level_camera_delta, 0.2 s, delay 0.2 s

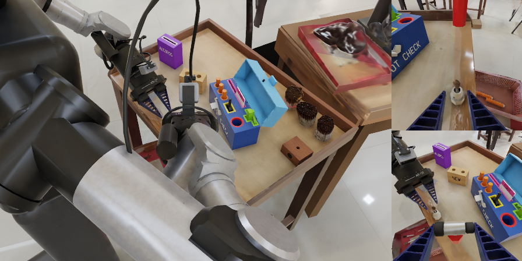R -15 666 577, -4 49 87, 100 0 4, 56. L -98 795 697, 59 41 -70, -76 0 -65, 34. Camera 853, 0 79 62, 100 0 0

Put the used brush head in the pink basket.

R500500500500500500460 L512508484500500500466
